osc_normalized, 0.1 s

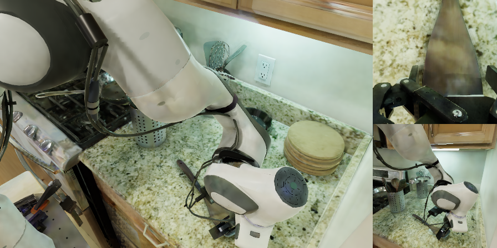R 423 -317 10, 10 33 -94, 96 -27 0, 88. Camera 77 -473 706, 55 50 -67, 67 -74 0

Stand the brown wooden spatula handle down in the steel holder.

[0.000, 0.000, 0.000, 0.000, 0.000, 0.000, -1.00]
